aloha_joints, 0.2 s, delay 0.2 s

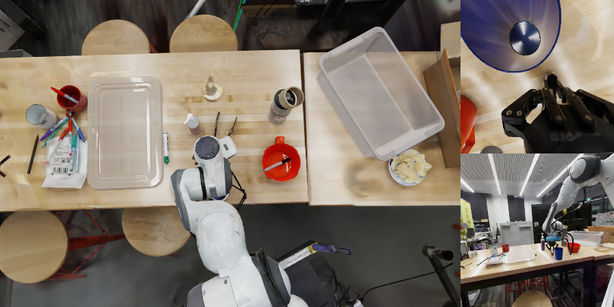R joints 7 18 -18 -131 13 148 27, 519 -100 26, -2 2 -100, 75 67 0, 22. Camera 349 -83 1401, 12 -7 -99, -50 -86 0
[0.122, 0.317, -0.306, -2.278, 0.222, 2.576, 0.479, 0.25]

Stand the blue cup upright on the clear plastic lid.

[0.122, 0.328, -0.306, -2.279, 0.221, 2.583, 0.481, 0.52]
